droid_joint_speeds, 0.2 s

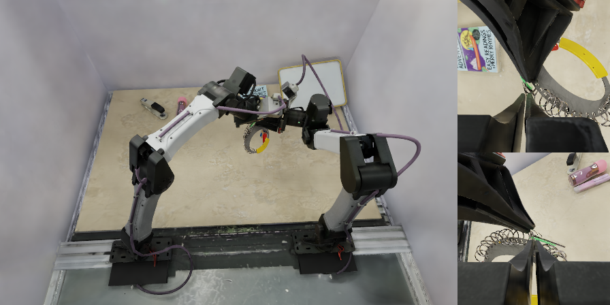R joints 4 100 51 46 -70 19, 379 -113 206, 27 96 -2, 89 -26 -37, 2. L joints -44 123 125 -54 15 47, 377 -82 214, 25 -60 -76, -95 1 -32, 2. Camera -149 13 879, 52 -2 -86, -4 -100 -1

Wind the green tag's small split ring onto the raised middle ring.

[-0.01, -0.03, -0.02, 0.01, 0.07, 0.01, 1.00, 0.00, 0.03, 0.09, -0.09, -0.03, 0.02, 1.00]
